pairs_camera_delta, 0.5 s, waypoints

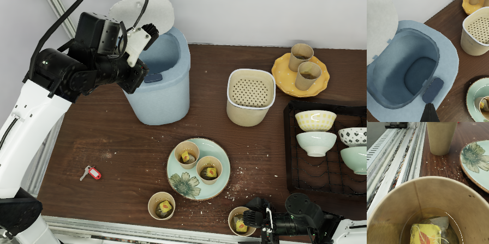R 161 284 777, -85 21 48, 5 -88 48, 86. L -98 -131 681, 42 -20 89, 72 66 -19, 0. Camera 862, -7 -46 -89

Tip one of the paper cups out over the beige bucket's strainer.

R: position x=-6 y=-9 z=-2 rotation rx=+0.8 ry=-0.7 rz=+1.9 grip=-1 | L: position x=-2 y=+0 z=+1 rotation rx=-0.1 ry=-0.2 rz=+0.0
